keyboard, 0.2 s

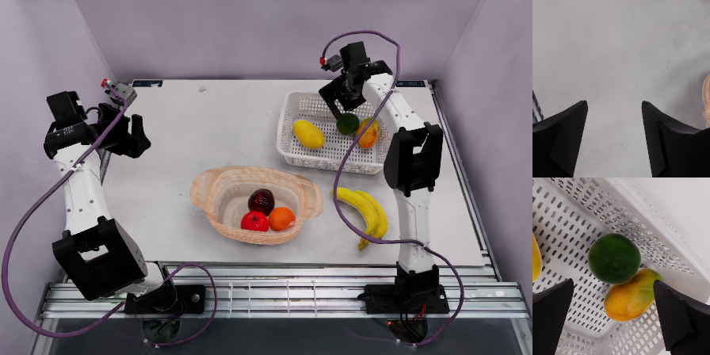R 232 807 743, -6 85 53, 84 -24 49, 81. L -338 694 545, 34 59 73, 91 0 -42, 59. Camera 933, -2 85 52, 100 2 0

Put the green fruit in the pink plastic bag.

R> d3 f21 w4
